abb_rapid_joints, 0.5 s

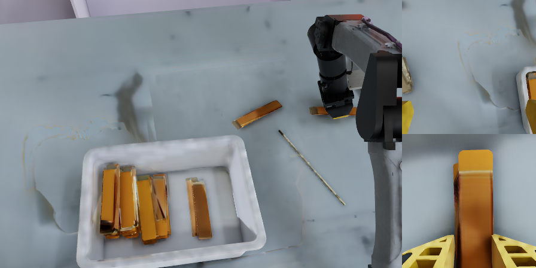R joints 2 143 122 -71 22 94, 473 -354 13, -3 -37 -93, -100 4 2, 26. L joints 12 77 97 -84 7 12, 271 350 305, 47 -1 -88, -1 -100 0, 93. Camera -115 -2 703, 60 -2 -80, -2 -100 1
T_ROB_R: MoveAbsJ [1.9,143.3,122.0,-71.3,21.8,94.3], vmax, fine, tool0;
T_ROB_R: g_MoveTo 25.6;
T_ROB_L: MoveAbsJ [12.5,76.6,97.5,-84.0,6.5,11.6], vmax, fine, tool0;
T_ROB_L: g_MoveTo 93.0;

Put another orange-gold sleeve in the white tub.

T_ROB_R: MoveAbsJ [12.4,117.2,98.7,-67.7,20.1,79.3], vmax, fine, tool0;
T_ROB_R: g_MoveTo 0.0;
